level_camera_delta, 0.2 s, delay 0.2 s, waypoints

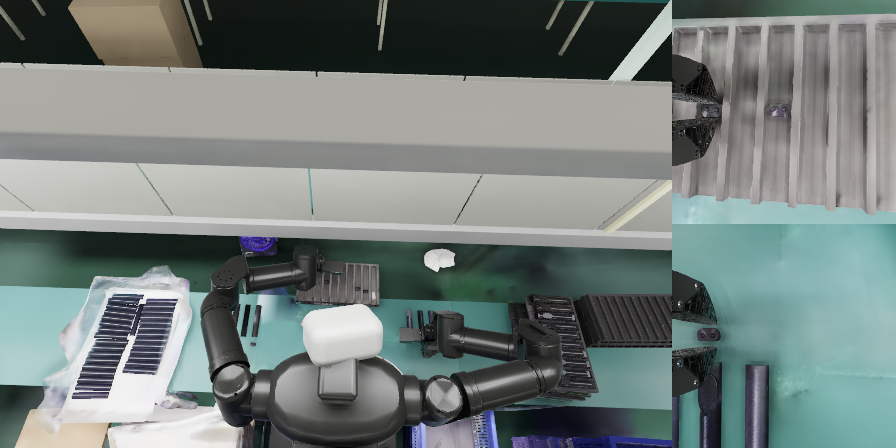R 354 1420 300, 0 100 0, 3 0 100, 20. L -90 1372 561, 0 99 10, -4 10 -99, 12. Camera 1436, 1 85 52, 100 -1 0

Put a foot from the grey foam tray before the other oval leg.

R499501501500500500506 L500500500500501500488
